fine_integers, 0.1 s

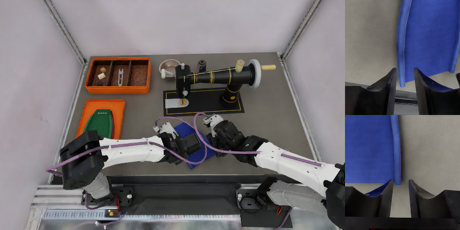R 199 -139 50, 49 28 -82, 54 -84 3, 26. L 166 1 48, 45 -7 -89, 50 -81 32, 27. Camera -100 10 858, 49 4 -87, 2 -100 -4
19913,-13902,4961,-27535,-8226,-8735,2568,16590,70,4799,27336,8634,6171,2741

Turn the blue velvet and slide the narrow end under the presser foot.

20036,-13117,5337,-27028,-8160,-8778,2588,16936,403,5187,27091,8712,6627,2769
